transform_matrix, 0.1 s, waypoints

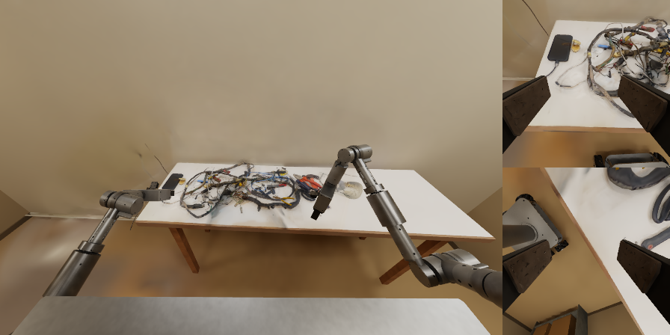R 540 -293 145, 3 6 -100, 83 -55 -1, 78. L 626 426 157, 73 -2 -68, -1 -100 1, 78. Base. Camera 76 0 737, 79 0 -61, 0 -100 0
right matrix: 0.554 0.832 0.032 0.540 0.830 -0.555 0.061 -0.293 0.069 -0.007 -0.998 0.145; gripper: 0.078
left matrix: 0.682 -0.008 0.731 0.626 0.004 -1.000 -0.015 0.426 0.731 0.014 -0.682 0.157; gripper: 0.078
base: 0.000 0.000 0.000

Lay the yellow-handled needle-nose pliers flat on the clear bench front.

right matrix: 0.554 0.832 0.024 0.541 0.830 -0.555 0.059 -0.294 0.062 -0.013 -0.998 0.146
left matrix: 0.681 -0.008 0.732 0.625 0.002 -1.000 -0.013 0.425 0.732 0.011 -0.681 0.157
base: 0.010 0.002 0.000
